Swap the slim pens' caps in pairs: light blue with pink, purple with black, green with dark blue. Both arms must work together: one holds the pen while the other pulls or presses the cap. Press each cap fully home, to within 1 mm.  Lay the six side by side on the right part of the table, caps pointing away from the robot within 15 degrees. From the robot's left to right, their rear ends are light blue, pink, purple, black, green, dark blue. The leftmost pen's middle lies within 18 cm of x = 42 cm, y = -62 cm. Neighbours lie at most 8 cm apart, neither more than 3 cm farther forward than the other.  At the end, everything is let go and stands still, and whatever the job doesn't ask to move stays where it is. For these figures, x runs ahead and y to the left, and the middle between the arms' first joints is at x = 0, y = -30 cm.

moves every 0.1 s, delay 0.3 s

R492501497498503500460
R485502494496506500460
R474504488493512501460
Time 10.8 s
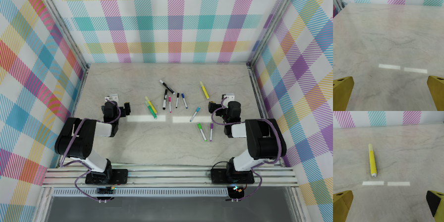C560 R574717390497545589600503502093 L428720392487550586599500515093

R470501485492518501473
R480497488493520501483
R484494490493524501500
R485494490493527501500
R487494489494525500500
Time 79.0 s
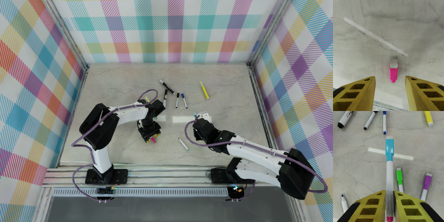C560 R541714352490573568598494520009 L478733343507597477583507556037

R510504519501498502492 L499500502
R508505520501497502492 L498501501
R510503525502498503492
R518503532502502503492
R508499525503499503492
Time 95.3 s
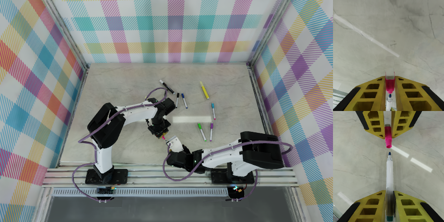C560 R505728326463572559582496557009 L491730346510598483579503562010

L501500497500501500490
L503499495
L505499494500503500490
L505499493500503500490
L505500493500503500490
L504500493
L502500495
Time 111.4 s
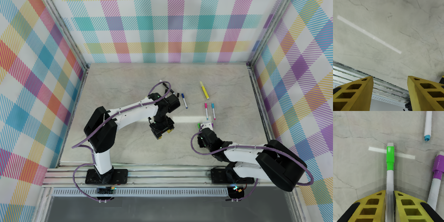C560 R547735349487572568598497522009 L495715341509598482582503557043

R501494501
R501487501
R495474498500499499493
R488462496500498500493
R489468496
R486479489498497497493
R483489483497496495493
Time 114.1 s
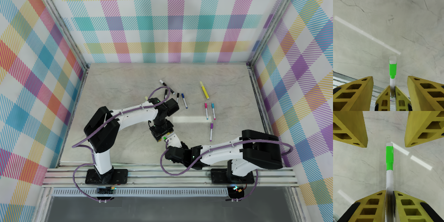C560 R503727329464574557582496558008 L495722341511598483582500557043

R502502502 L499520500498500503500
R502500502 L498521500498500503500
R502500502 L498520499498500503500
R503501502 L498517499498500503500
R503501502 L498514500498500503500
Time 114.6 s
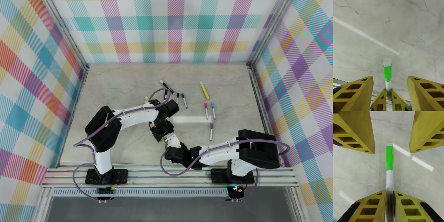C560 R502727329462573557582497558008 L495725341512598484582499557043

R502501501 L498513500498500503500
L497513499497500503500
L497511499498500503500
L498506500
L499502500
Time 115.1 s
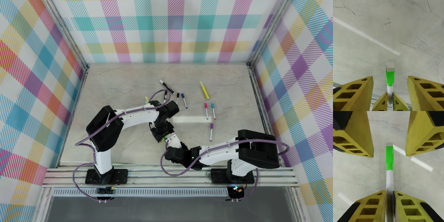C560 R503728329463573558583497556008 L495728341511598484582500557043

hold
hold
L499501500500500501460
L499500500500500500460
L499500500500500500479
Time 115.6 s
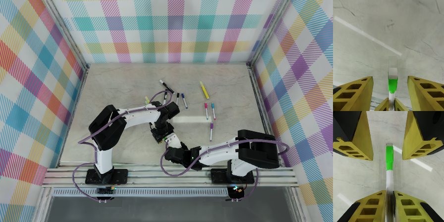C560 R503728329464572559583496556008 L495730341510598482582502557043

L498500499500500501491
L498500499500500501491
L498500499500500501491
R502500499499500499493 L494500505501500502491
R503501497498500498493 L491500510503500503491
R504502495497500498493 L488500514505501504491
R505503494497500497493 L486500518506501505491
R505503494497500497493 L486500517506500505491
R506503493496499496493 L484500521507500506491
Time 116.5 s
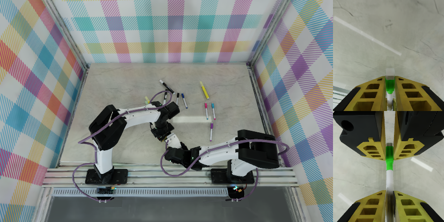C560 R503728329463572558583497556008 L495730341510598483583502556010

R507504492496499495493 L482500523508499507491
R508504491495499495493 L481500525509499507491
R505502493496499496493 L488499516506501505491
R503500493496499498493 L491498512505502504491
R501499493496499498493 L492498512505502504491
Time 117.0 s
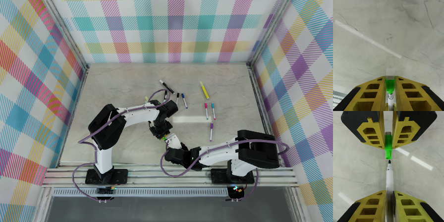C560 R504729328465574558583496556008 L492730345508599486582502557010

R501499493496499499493 L491498514505501504491
R500499493496499499493 L491498515505501504491
R499498493496498499493 L493497512504501504491
R499497494496498500493 L495497510504501503491
R498497494496498500493 L497496508503501502491
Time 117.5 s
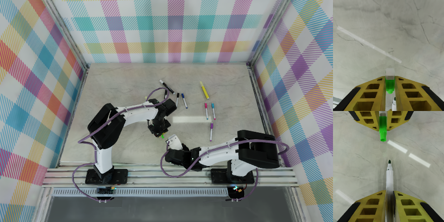C560 R505730327467575557583494555008 L490731348505599490582502557010

R497496495496498500493 L497496508503501502491
R497496495496498500493 L497496507503501502490
R497495496497499501493 L497496507503501502490
R496495497 L498496507
R497496498 L499496505
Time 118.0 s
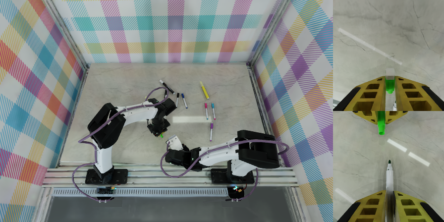C560 R506731327468577556583494556008 L489731349503600491582502557010

R498498499 L501497504
hold
hold
hold
hold
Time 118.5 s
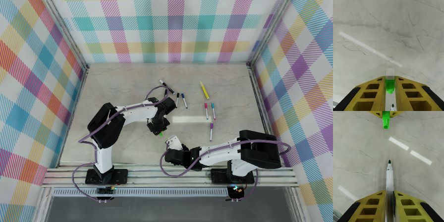C560 R505729326467578554583496556008 L488730351502600493583502556010

hold
R499504501502500501493 L501505499497500498490
R499507501503500502493 L501509499495500496490
R499510501504500503493 L501511499494500495490
R502511502504500502493 L503509498494500495490
R505515503505501500493 L506509496494500494490
R506516505505502500493 L507510495494500493490
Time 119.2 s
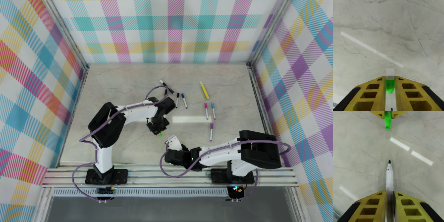C560 R504729325465577553582497557008 L487731352501600492583504556010

R506517505506502500493 L508510496494500492490
R507516505506502500493 L508511497493500492490
R506513505506502500493 L507510496494500493490
R506510505505502500493 L507508495496500493490
R506508506504502499493 L508504496498500494490
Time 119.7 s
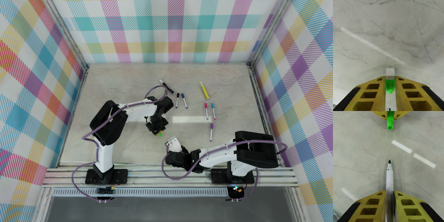C560 R504732325463575555582499558008 L486734352503599486582505556010

R507508505504502498493 L508503496498500494490
R508509505504502498493 L506503495498500495490
R508509505504502498493 L506503495498500495490
R508508504503501498493 L504502496498500496490
R505503503 L503501498499500497490
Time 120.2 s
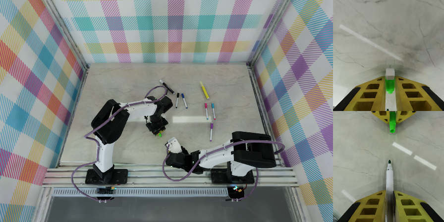C560 R503733325461573556582499557008 L487736352505599484583505556010

R501500502 L502499500
hold
hold
R502501500
R502502500
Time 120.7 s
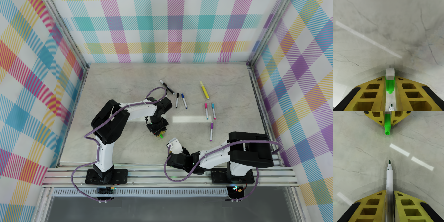C560 R505734326463572559583497556008 L488737351509598482583503556010

R502502500
hold
hold
hold
hold
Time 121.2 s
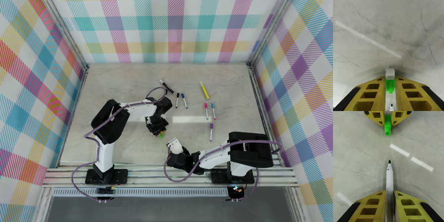C560 R505734326463572559583497556008 L488737351509598482583503556010

R500500499500500499526 L500499500500500500528
R500500499500500499526 L500498500500500500528
R500500500499500500520 L500499500500500500521
hold
hold
hold
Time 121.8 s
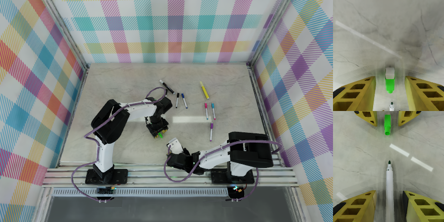C560 R505734326463572559582496556033 L488737351509598482583503556036

R500493499 L500492500
R500486499 L500485500
R502473507500501500500 L500475499
R501460515500502501500 L500466499
R503457527500504502500 L502463497501500500507
R507463533499504501500 L501466493500500500507
R511473532498503498500 L499471489
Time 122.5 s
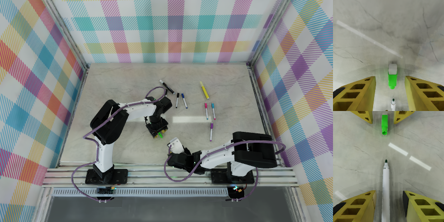C560 R507732327465572559583495556033 L488734350509598481583503556036

R511482532498502498500 L499473487
R508485534498501500500 L501472487
R506487535498501501500 L503471488
R504488537499501503500 L503472489
R501489539499501504500 L502474489
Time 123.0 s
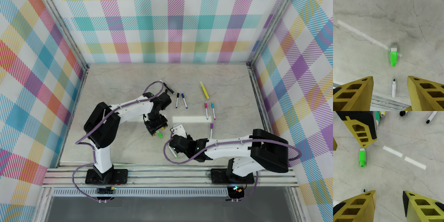C560 R511721341471572563588494547033 L487724349510598482583502555042

R501493541499501504500 L502476489
R498492543500501505500 L502482492
R496489545502501506500 L502487494
R495487547503501507500 L502491496
R495487548504501507500 L503492497
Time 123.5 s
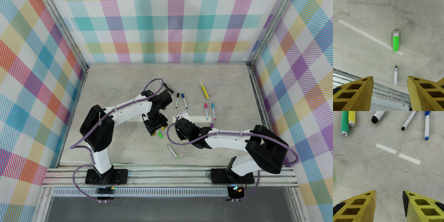C560 R519722356480575563592492539033 L487716346509598482584502555042

R496487549504501507500 L504492497
R496487549504501507500 L504492498
R497488551504502507500 L503493498
R498488551504502506500 L502495499
R498489549504502506500 L501498499
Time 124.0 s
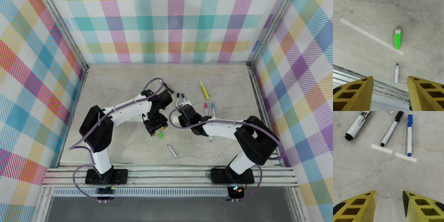C560 R524723372485576564595492531033 L487715345509598482583503555042

R495488535504500506500
R493495529504499506500
R493500526504499506500
R494503527504499506500
R494500527505500506500
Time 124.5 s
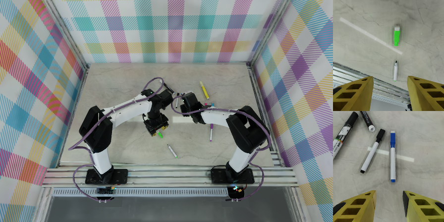C560 R528723387489576565597493525033 L488714345509598482582503556042

R492495525506499506500
R489492523506499507500
R490493521506498507500
R491494519505499506500
R491496518505499506500
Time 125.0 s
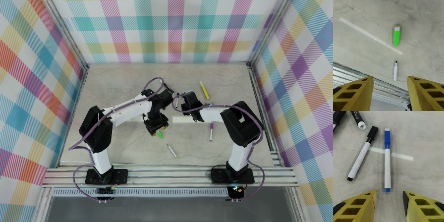C560 R529729392491576564597492523033 L488714345509598482582503556042

R491496518505499506500
R491494517505499506500
R491491516505498506500
R491489515505498506500
R490488515505498506500
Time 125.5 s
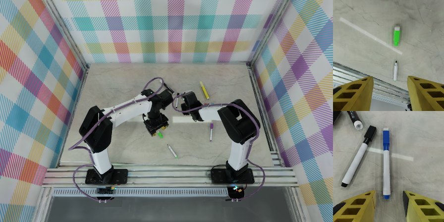C560 R529732394491576564597493522033 L488714345509598482582503556042

R491489514505498506500
R491489514505498506500
R492490511504499505500
R494493507503499503500
R496497503
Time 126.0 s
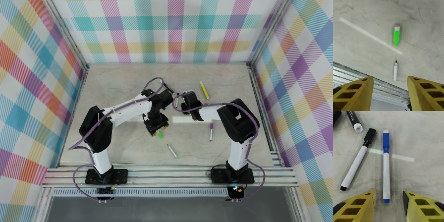C560 R529732395490575565597494522033 L488714345509598482582503556042

hold
hold
hold
hold
hold
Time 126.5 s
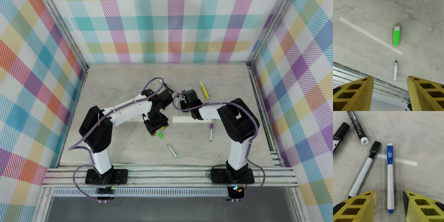C560 R527729398486572568597497523033 L488714345509598482582503556042

R501505500
R500508501
R501510501
R501507501
R501505501
R501506501500501500500
R501509501
R502509501
R502505501
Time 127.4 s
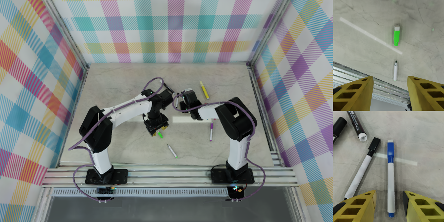C560 R527732398486573567597497524033 L488714345509598482582503556042

R502501501
R502500501
hold
R502500500
R502501500
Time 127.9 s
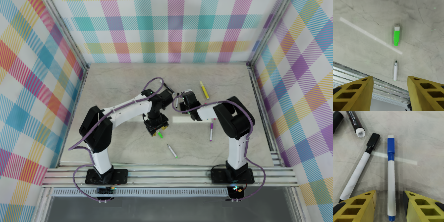C560 R527735398486573567597496524033 L488714345509598482582503556042

R502501499
R502501500
R502501499
R502501499
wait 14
R500500500500501500467
R500500501500501500467
R500500501500501500487
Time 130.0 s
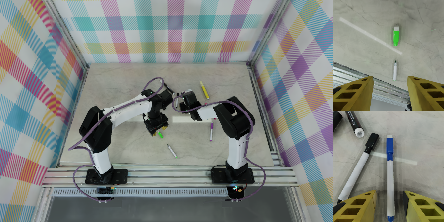C560 R527735398487573567597497523033 L488714345509598482582503556042

R500500500500500500492
R500500500500500500492
R500500500500500500492
R500492500
R500484500
R498470496
R496456491500498500492
R495457493
R491461484502496501492
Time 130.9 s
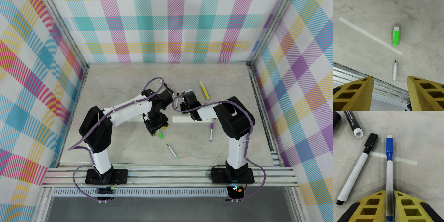C560 R527735398487573567597497522009 L488714345509598482582503556042

R486470471501495500492
R483474458499493499492
R484482451499492499492
R487488451499493499492
R489494451498494499492
